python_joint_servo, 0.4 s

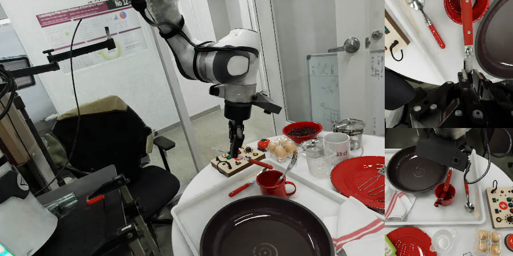R joints -19 48 24 -109 -16 137 -141, 536 73 206, -26 12 -96, -43 -90 0, 15. Camera 240 -475 551, 31 88 -35, 87 -41 -27
arm.servo_j([-0.337, 0.839, 0.415, -1.905, -0.287, 2.397, -2.466])
arm.gripper.move(0.015)

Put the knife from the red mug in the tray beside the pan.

arm.servo_j([-0.325, 0.824, 0.397, -1.960, -0.272, 2.491, -2.339])
arm.gripper.move(0.000)
